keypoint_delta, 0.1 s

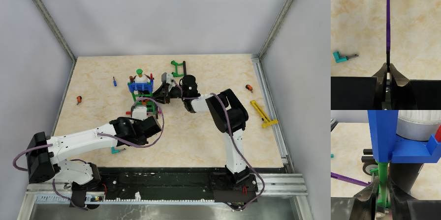R -98 810 531, -100 -1 1, 1 -1 100, 12. L -140 827 330, -1 84 55, 100 3 -2, 5. Camera 946, -3 87 49, 100 4 0

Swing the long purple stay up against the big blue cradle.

R500500500501500512500500488 L496462517496478527506479526
